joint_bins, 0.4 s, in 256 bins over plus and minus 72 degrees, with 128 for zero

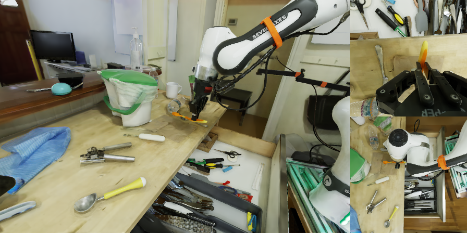R joints 32 0 -46 -131 3 137 3, 530 -122 88, 12 2 -99, 33 94 6, 14. Camera 470 524 410, 20 -87 -45, -97 -25 5

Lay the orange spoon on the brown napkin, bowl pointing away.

114 149 140 144 145 129 119 0
